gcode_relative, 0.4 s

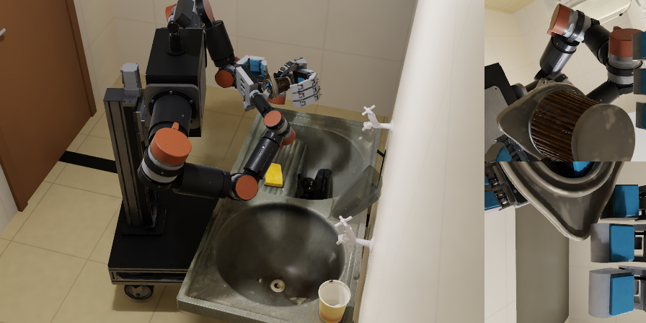R 406 39 375, 85 53 -1, 43 -70 -58, 6, tips -99 -70 133, -89 -96 125, -56 -98 107, -29 -109 98. L 468 35 354, -84 -55 2, 54 -83 -10, 74, tips -101 55 141, -118 146 144, -89 159 142, -59 170 138. Base. Head 0 43. Camera 342 -1853 1720, -1 73 -69, 100 2 0

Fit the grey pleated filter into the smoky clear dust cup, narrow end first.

T1 G91 G1 X0.0 Y0.0 Z0.0 A0.0 B0.0 C0.0 S4.4
T2 G91 G1 X3.2 Y1.6 Z-1.0 A0.0 B0.0 C0.0 S89.6
T2 M100 (thumb) -0.3 -1.9 0.8
T2 M100 (index) -3.7 5.8 0.3
T2 M100 (middle) -3.5 5.8 0.5
T2 M100 (ring) -3.2 5.9 1.0
